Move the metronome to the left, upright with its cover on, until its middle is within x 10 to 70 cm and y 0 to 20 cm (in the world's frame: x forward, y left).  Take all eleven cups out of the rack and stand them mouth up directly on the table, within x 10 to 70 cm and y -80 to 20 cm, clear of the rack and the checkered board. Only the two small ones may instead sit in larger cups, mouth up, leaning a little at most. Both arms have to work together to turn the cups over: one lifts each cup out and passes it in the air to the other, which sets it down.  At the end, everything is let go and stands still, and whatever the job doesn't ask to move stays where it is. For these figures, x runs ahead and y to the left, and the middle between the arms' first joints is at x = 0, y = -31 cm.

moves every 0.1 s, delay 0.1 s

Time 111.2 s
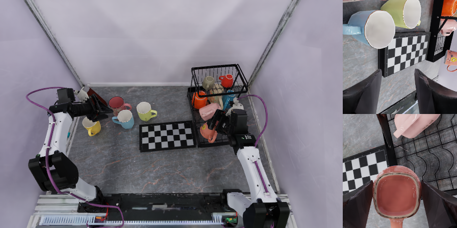C558 R554699366482559578590541489070 L426694377558561554565426515048

R473461494508500525490 L551476488507504474500
R474465496507499523490 L547478488506504476500
R470466497508499524490 L549476486506505476500
R467467499509499525490 L548475487507505476500
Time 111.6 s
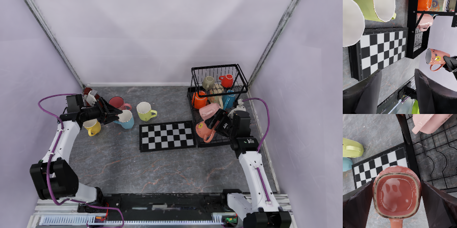C558 R550693364474554580581557487070 L439692375569547555550414512048

R467469500509498524490 L544479485506505478500
R464471502509498525490 L546479483506505477500
R464471503509498526490 L545478483506505476500
R466472504510499524490 L542480483506505478500
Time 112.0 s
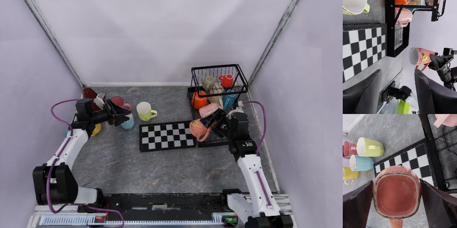C558 R542689363466547581569571488070 L452691373577532555533406509048

R463470504510498526490 L543478482507505477500
R461466506511499528490 L543474483508504476500
R467466506511499525490 L535477485507502479500
R464465507511499528490 L532485487504502482500
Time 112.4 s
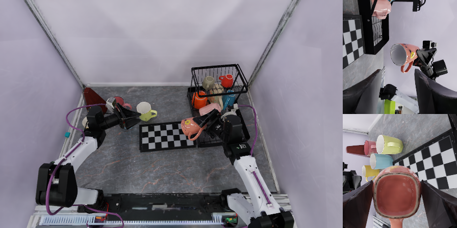C558 R532688363457539581555583489070 L466688368584514551514401505048

R463464509511500530490 L527496489502502485500
R457465510510500533490 L519502492500501490500
R456467510509500533490 L511503493499501494500
R468467510509501528490 L502497496501499496500
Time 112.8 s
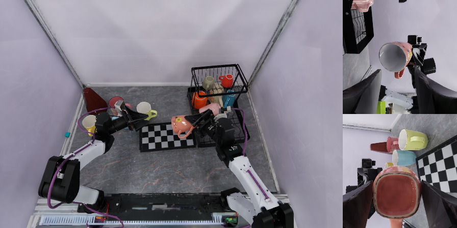C558 R520685364448527581536593491070 L475688366587503549501400504048

R476464510510502526490 L500497496
R481462509510503524490 L500500495
R481463507510502523490 L500502495
R482467504509501521490 L500503495
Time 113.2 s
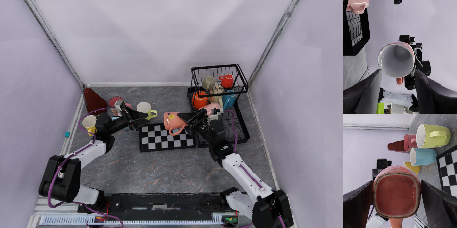C558 R511683366445518582519598492070 L475686366587500550499400503048

R487473502508501517490 L501501496
R492477502507501514490 L501499497
R493479501507501512490 L501498498
R493482500506500510490 L500498498
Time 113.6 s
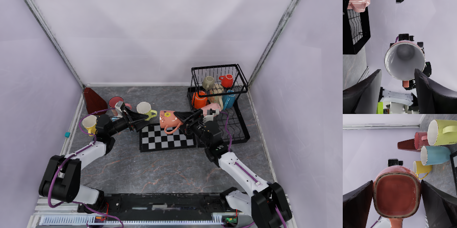C558 R507682367444512582510599492070 L475687365587500550499400504048

R492484499506499509490 L500498499
R492485499506499509490 L500498499
R495483499506500508490 L500498499
R497482499506500508490 L499498499
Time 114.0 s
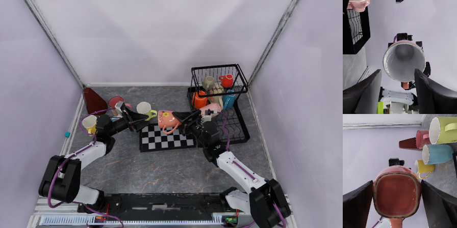C558 R504683367443511581508599492070 L475687365587500550498400503048

R499480499506500508490
R499479499507501508490
R499479499507500507490
R499480499507500507490
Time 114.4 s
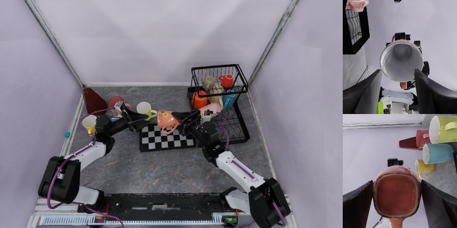C558 R504683367443511581507599491070 L475686365587500550498400502048

R499481499506500507490
R500484499505500505490
R500487499505500504490
R500490499504500502490
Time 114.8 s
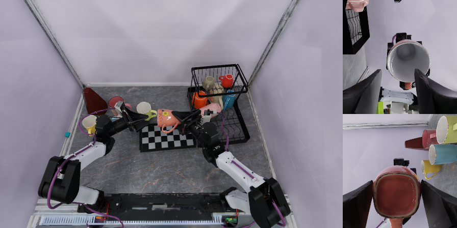C558 R504680367443506582502600494070 L475687365587500550498400503048

R500494499
R500497500
hold
hold
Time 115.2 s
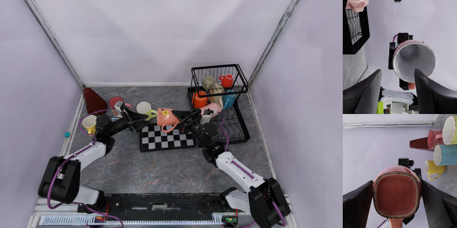C558 R504678367443502582501600497070 L475687365587500550498400503048

hold
L509501504500498499500
L518500506500496498500
L528501506500497497500
L532502506499497497500
L523502508499497498500
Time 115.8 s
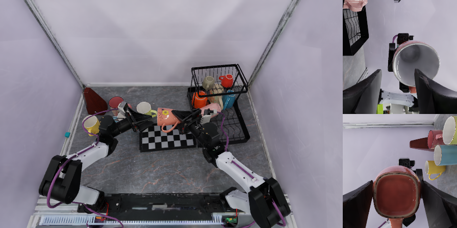C558 R504678367443502582501600497070 L481687364586500550498400503048

L519497509501497498500
L516492509502498498500
L518491508503499498500
L515490507503499498500
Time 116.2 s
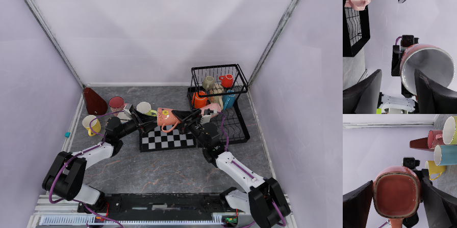C558 R504678367443502582501600497070 L486690364586501551498400506048

L513490507503499498500
L512491507503499498500
L513492507503500498500
L514492506503500498500
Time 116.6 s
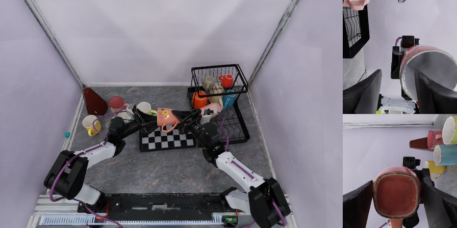C558 R504678367443503582501600497070 L489690364586501552498400506048

L514492505503501498500
L513491505503501498500
L511490505504501498500
L508490506503500498500
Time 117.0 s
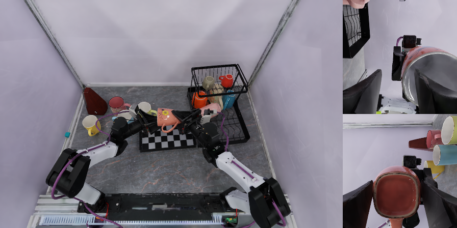C558 R504678367443503582501600497070 L492691364586502551499400506048

L506490506503500498478
L505489506504500498478
L505490505504500498483
L505490505503500498500
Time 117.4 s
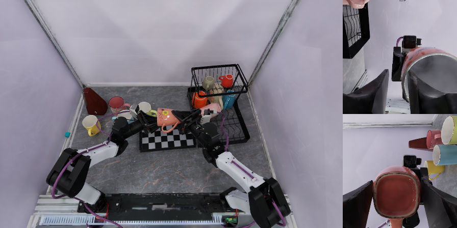C558 R504678367443503582501600497070 L492691364586502551499400506027

L505491504503500498500
L503494503
L501497501
L500500501500500499484
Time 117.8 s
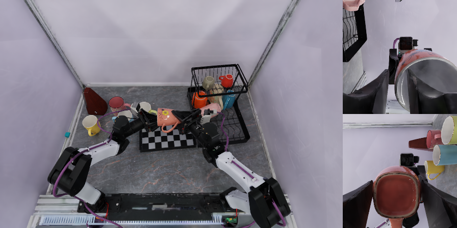C558 R504678367443503582501600497070 L494688365586499551497400503026

L500500500500500500484
L500500500500500500488
hold
hold
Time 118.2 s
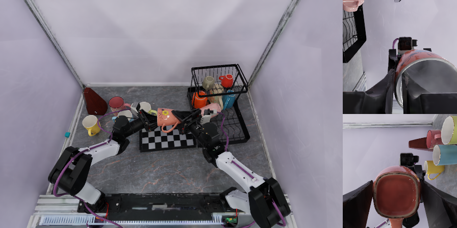C558 R504678367443503582501600497070 L494688365586499551497400503011

hold
L500501500499500500490
L500501500499500500490
L500501500499500500492
L499500500498500499493
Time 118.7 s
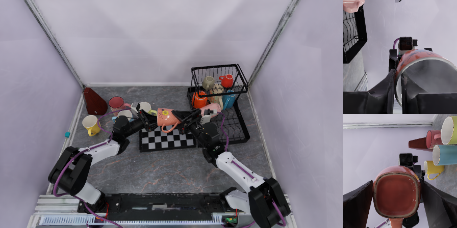C558 R504679367443503582501600497070 L494688365586499551498400501008

L499500500498500499493
hold
R500498499
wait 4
R500499500500500501518
R500499500500500501518
R500499500500500501517
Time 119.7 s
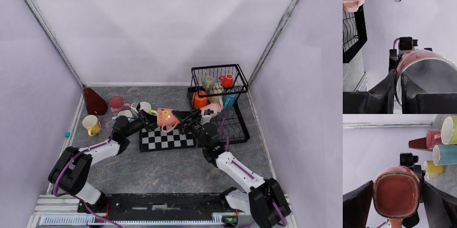C558 R504677367443502582501600498078 L494688365586499551497400504008

R499507501
R499509502497500498500 L500500499505500502494
R499509501497500498500 L500500499505500502494
R499509501497500498500 L500500499505500502494
R505511493496500498500 L500500499504500502494
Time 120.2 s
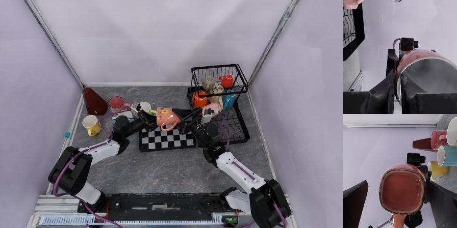C558 R504676367443500582500600499087 L494688365586499551495400507007

R510513484495499498500 L500500499504500501494
R518517472494499497500 L493507499499500506494
R523521462493499496500 L485514499494499512494
R521523467493499496500 L484516498492499513494
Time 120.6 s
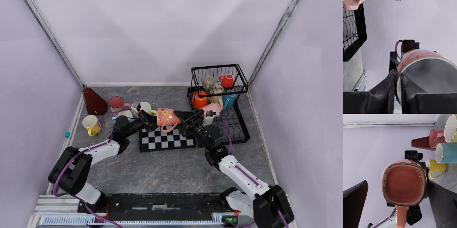C558 R507676362443502582500600498088 L494689365587501550498400504007

R525528472490501493500 L475513497491498515494
R528538477486504489500 L471507495492498516494
R532555478481505484500 L468500491493499516494
R534561483479507481500 L462491490494499517494
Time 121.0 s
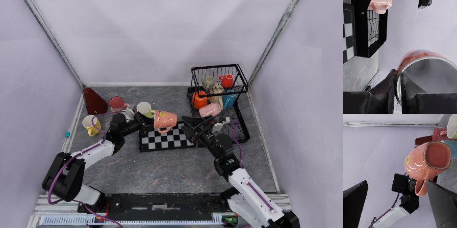C558 R515671353446500584500600500088 L486697366582520553514402514007

R536563490478509479500 L459485489495499518494
R528562496478508480500 L467483489496500515494
R526558502479508480460 L465484487496500516494
R526549508481510480460 L464488486494500518494
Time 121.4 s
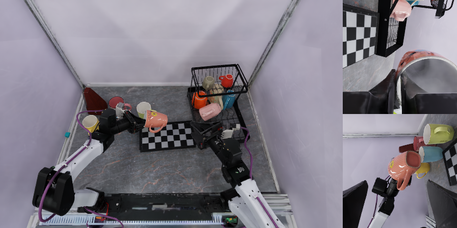C558 R525678350454514588511599490083 L473696365574537556531407520007

R523540509484509483465 L468489488494500515494
R525542515483511482492 L463487489495498516494
R525545518482511481500 L461487487495498517494
R523542516484510483500 L468487487496499515494
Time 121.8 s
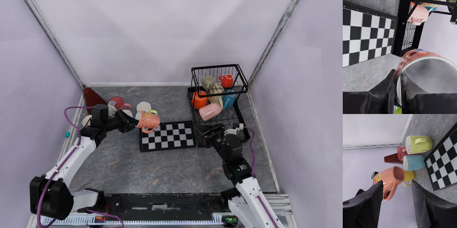C558 R531683354464527589521596480043 L462695364565552556546415526007

R523542518483511482500 L464485488496498516494
R524543519483512481500 L462486487495498517494
R522537515485510483500 L468487487495499514494
R523538518484511482500 L464488489495497516494
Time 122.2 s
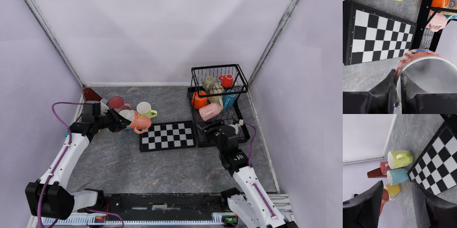C558 R535691361478541588530589466043 L450694363552565556559426531007

R524541519482512481500 L462493488493497518494
R522537516484511483500 L469495489493498514494
R522540517483511482500 L464496491493496516494
R524542515482512481500 L461498490492496517494
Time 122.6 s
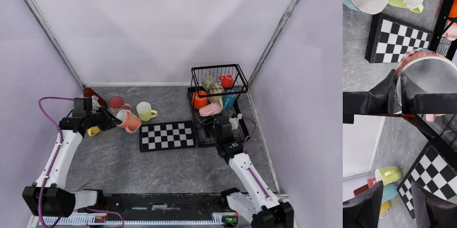C558 R540696369492551586536582455043 L439691362537574556570438535007

R520537512483510483500 L468498490492497514494
R521539514482511481500 L464497492493496516494
R523541514480512480500 L462499492493495518494
R520536510482510482500 L469498492493496515494
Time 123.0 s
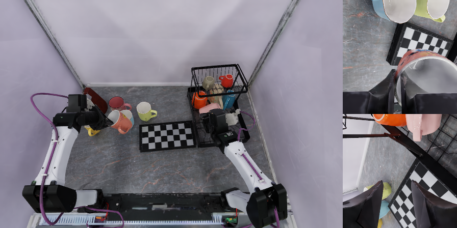C558 R544701377507559581539573444043 L428692362521582553578453541007

R519539510481509482500 L464500493494494517494
R519540508481509482500 L460502494494494518494
R517534504483508484500 L467502494494494515494
R513533504484506486500 L463504496495493517494
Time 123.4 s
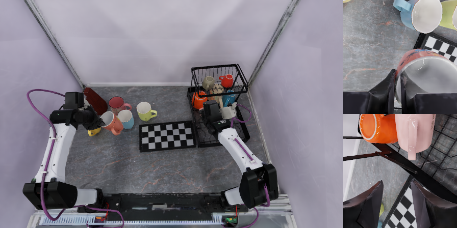C558 R547706386521564574542563434043 L418693361504586550583469547007

R511531500485505487500 L462507498496493519494
R510525498487504489500 L468505498497494515494
R509524494488503491500 L469516500497494515494
R509524486489502493500 L472528502497493515494
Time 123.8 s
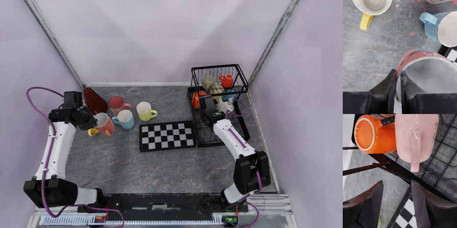C558 R548709391527566570543557430043 L408695361487587547584485552007

R509522484489502493500 L475533503497494514494
R508521485490501494500 L482537502498495510494
R508521485490501494500 L489535505501497506494
R507519487491501495500 L495533505502498503494
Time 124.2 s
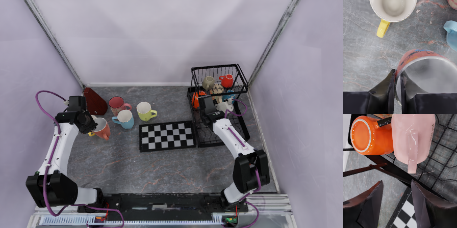C558 R549710390529567568543554428043 L402705361475587542584497555007

R505517489492501496500 L497528504503498501494
R504512491494500497500 L498520503502498501494
R502507494497500498500 L498515501
R501503497 L499511499501498500494
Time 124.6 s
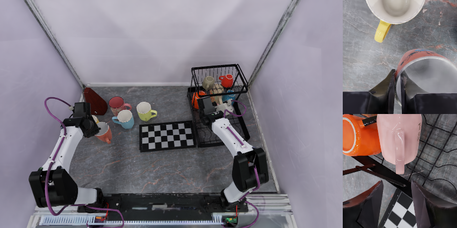C558 R550714388532570563544548424043 L402715361474587542583498555007

L499510497500498500494
L499509496499499500494
L500508496
L500509495498499500494
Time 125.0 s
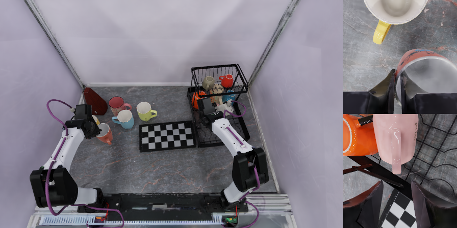C558 R550715387533571562545546423043 L401719361474587542583499555007

R499498501 L500509494
R499497502 L500508494
R499497502 L500506495
R500497502 L500503496
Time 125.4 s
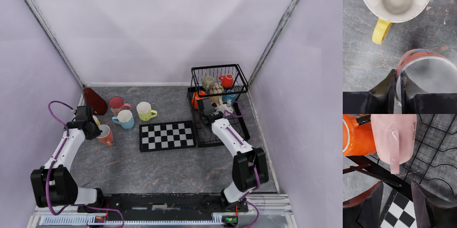C558 R550716387533571562545546423043 L402721360474587541583499555007

R500497502 L499501497
R500497501 L499501497
R500498501 L499501497
R500498500 L500501496
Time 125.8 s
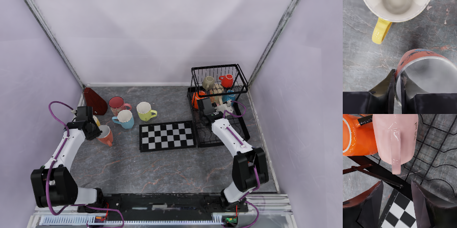C558 R550715387533571563545546424043 L402721360474587541584499555007

L500501497
L500501497
L500500497
L500500498
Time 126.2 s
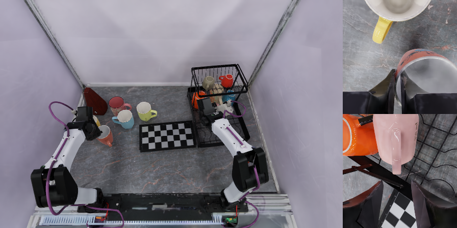C558 R550715387533571563545547424043 L401722359474588540583500555007

L500499498
hold
hold
hold
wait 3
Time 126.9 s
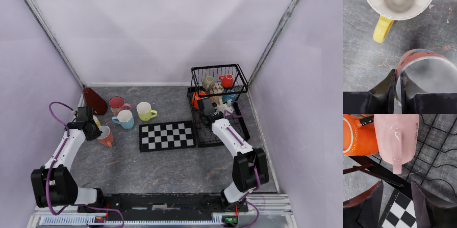C558 R550715387533570563545547424043 L401722359474588540583500556007

hold
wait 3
R502509512500499501500 L500502502
R505518524502497501500 L500506504501500499494
R504518524502497501500 L500507504
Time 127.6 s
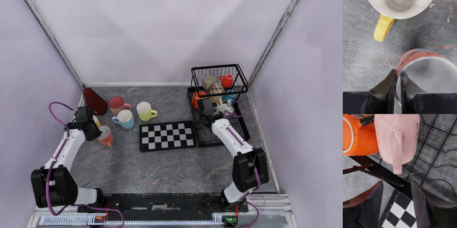C558 R550714388533570564545548425043 L401722359474588540583500556007

R507528525 L500510503
R508532523498498501500 L500512503
R507529520497499501500 L500512503
R507528516496499501500 L500510504
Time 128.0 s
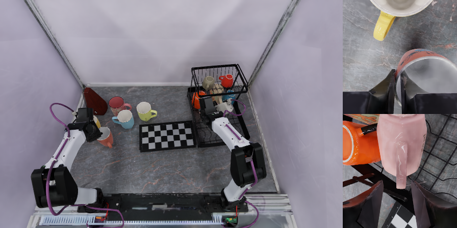C558 R553720394533569565546548426043 L402724358474588539583500556007

R503518511497499502500 L500507505
R500509509 L500504506
R499505508500499503490 L500503506502500499514
R498504508500499502490 L500503506501500499507
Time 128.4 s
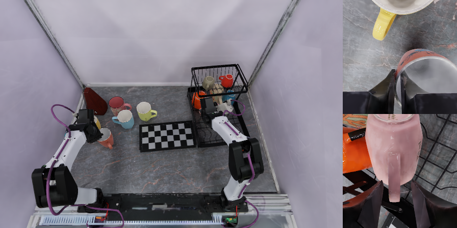C558 R555725395533571563546546424042 L402725357474588539583500556007

R498505507500499502492 L500503506501500499505
R499505507 L500503504
R499504506 L500504503
R499502505 L500504502
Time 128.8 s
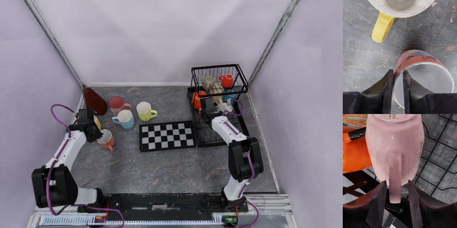C558 R554726396532571563546546424033 L401725358474588540583499556014

R499498504 L500504502
R498496504501500501486 L500504502499500500512
R499497502501500500486 L500504501499500500512
R500499500500500500489 L500503500499500500510
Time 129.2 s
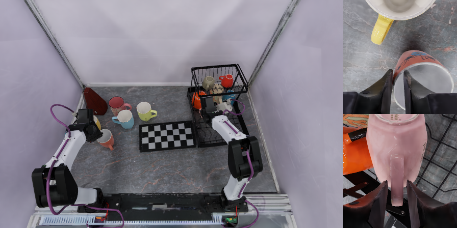C558 R554726397531571563546547425025 L401725359474588541583498556020

R500502499 L500501498
R500502499 L500500498
R500502499 L500500497
R500502499500500500487 L501490492497500500500
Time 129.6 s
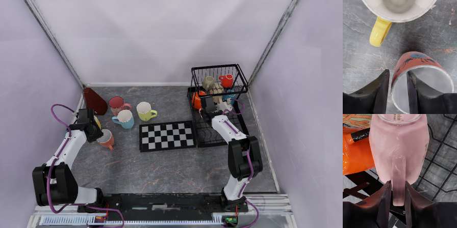C558 R554726397531571563546547425019 L401726360474588540583498556025

R500501499500500500487 L503480487494500499500
R501497497499500500491 L506465488496500497500
R501493496499500499493 L509454492499500494500
R501489494498500499493 L512453491500500493500
